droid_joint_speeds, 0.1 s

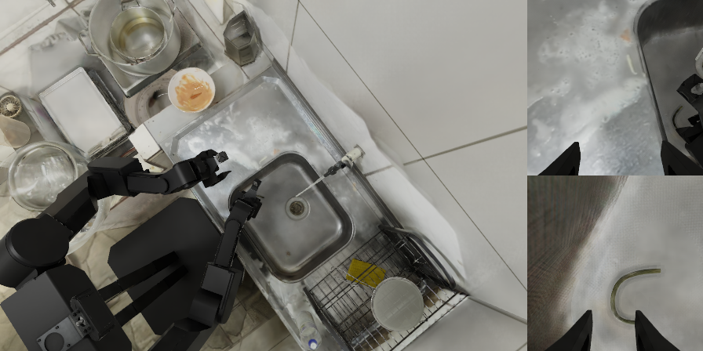R joints -27 -3 42 -63 -17 -11 68, 465 30 57, 26 13 -96, 45 -89 0, 30. L joints 22 -24 -34 110 21 30 -76, 464 165 257, 64 -10 -76, -16 -99 0, 56. Camera 489 -26 1287, 6 8 -99, 81 -58 0

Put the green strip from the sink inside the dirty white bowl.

[-0.04, -0.08, -0.01, 0.41, -0.02, 0.05, -0.31, 0.70, 0.00, 0.00, 0.00, 0.00, 0.00, 0.00, 0.00, 0.43]
